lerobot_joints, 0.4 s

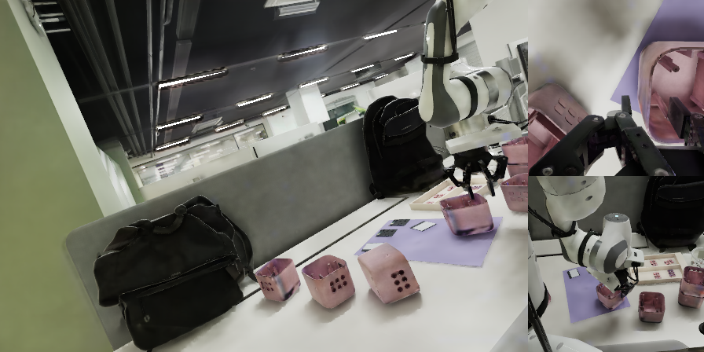R joints -11 11 -3 -152 11 164 19, 411 -118 92, 3 3 -100, 71 71 4, 36. Camera -83 600 399, 95 -30 -7, -31 -88 -36
{"j1.pos": -11.4, "j2.pos": 10.6, "j3.pos": -3.5, "j4.pos": -151.7, "j5.pos": 11.1, "j6.pos": 163.9, "j7.pos": 19.1, "grip.pos": 43}

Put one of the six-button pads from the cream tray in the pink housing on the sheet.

{"j1.pos": -12.7, "j2.pos": 9.8, "j3.pos": -5.6, "j4.pos": -144.1, "j5.pos": 7.8, "j6.pos": 155.0, "j7.pos": 7.2, "grip.pos": 55}
